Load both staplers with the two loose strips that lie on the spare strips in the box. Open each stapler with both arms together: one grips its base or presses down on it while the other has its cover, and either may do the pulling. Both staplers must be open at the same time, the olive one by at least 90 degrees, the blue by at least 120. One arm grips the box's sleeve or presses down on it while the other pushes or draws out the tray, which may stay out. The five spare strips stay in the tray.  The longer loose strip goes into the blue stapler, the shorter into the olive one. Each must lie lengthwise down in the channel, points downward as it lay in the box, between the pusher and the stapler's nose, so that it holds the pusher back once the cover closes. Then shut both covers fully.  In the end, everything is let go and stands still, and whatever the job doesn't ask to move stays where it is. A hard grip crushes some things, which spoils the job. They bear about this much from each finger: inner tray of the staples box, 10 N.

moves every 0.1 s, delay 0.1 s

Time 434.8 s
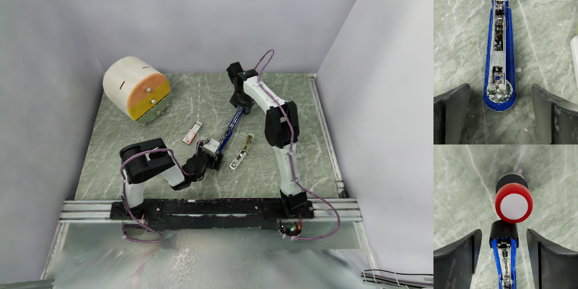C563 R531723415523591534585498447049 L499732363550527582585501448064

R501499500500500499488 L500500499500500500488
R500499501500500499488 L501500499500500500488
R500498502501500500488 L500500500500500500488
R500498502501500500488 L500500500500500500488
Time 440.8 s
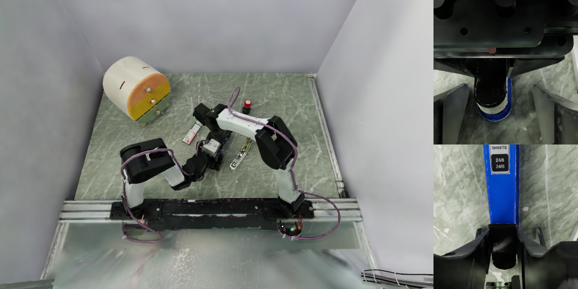C563 R500730368514597521585500447027 L499732362551528582585500447072

R503500498
R503500498
R503501499
R503500499
R503501499
R503501499500500498523
R503501499500500498523
R502500501500500498519
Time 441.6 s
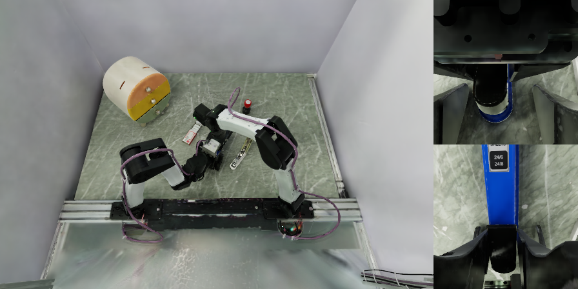C563 R501731365514597518585497447048 L499732362551528582585500447072

R500497507
R499497510503501500500
R498497510503501501500
R498497510503501501500
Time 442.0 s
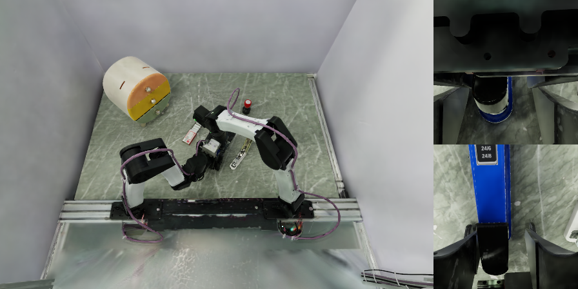C563 R501731364515597518585496448049 L499732362551528582585500447072

R497491510504501502500 L497495495
R497487510505501503500 L494491489
R497482508506500503500 L490484483
R497477507506500504500 L487480480
R496468508508500507500 L485478477
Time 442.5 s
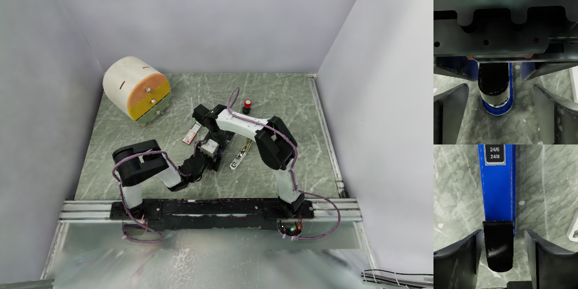C563 R500730366514597519585498447049 L497727359552526581584499446072

R496460508510500509500 L482478476
R497451507510501510500 L485481472498499503500
R498449505509501509500 L488485469498500505500
R507454499506501507500 L503502469497500506492
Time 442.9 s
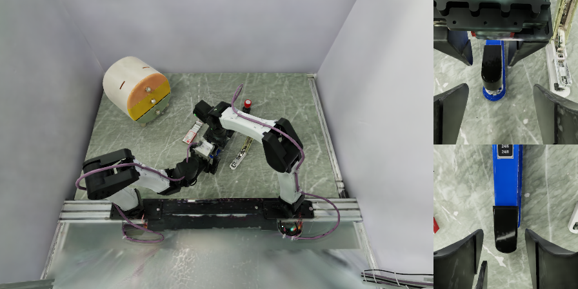C563 R499720367507596526585508448049 L495714351555521581583496444072

R516458494503502504500 L514518471497500508492
R523460489501502503500 L523528475497499508494
R534466489499502503500 L531525478498499506500
R542474489498502503500 L535516480
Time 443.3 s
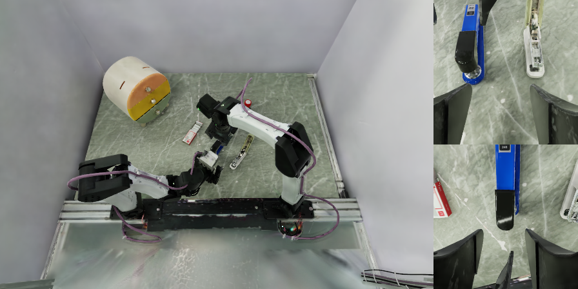C563 R503709365504596528584512447049 L501719341558527577580501440065

R547482488497501502500 L536511481500498500500
R550487488495500502506 L524508489
R547488491495499502506 L512505497500497499500
R546489493495499502505 L503502503500496499500
